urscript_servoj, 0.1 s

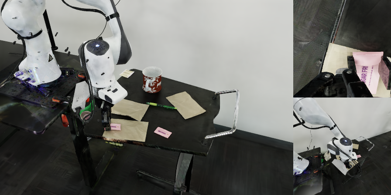R joints 17 28 -38 -133 36 151 -77, 459 -209 24, -2 1 -100, -44 90 2, 33. Camera 837 -791 705, -27 73 -63, 94 35 0
servoj([0.2884, 0.4966, -0.6550, -2.3188, 0.6232, 2.6286, -1.3423])
rq_move(161)

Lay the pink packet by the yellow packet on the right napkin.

servoj([0.2683, 0.5260, -0.6268, -2.2858, 0.6488, 2.6461, -1.3617])
rq_move(254)
